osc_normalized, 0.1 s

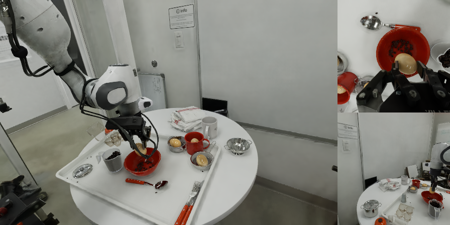R 566 -21 130, 0 0 -100, -39 92 0, 41. Camera 133 -521 583, 72 53 -44, 54 -83 -13

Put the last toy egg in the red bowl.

[0.005, -0.001, -0.015, 0.000, 0.000, 0.000, 0.99]
